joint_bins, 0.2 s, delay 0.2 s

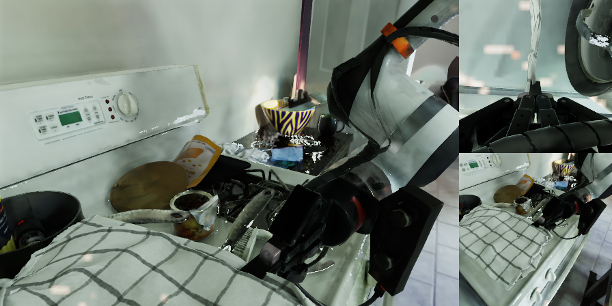R joints 17 -2 -5 -149 111 108 -67, 450 314 156, 27 96 -7, 8 -10 -99, 2. Camera 350 533 373, 47 -80 -36, -86 -51 0

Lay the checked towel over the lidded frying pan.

126 132 126 129 127 125 125 0
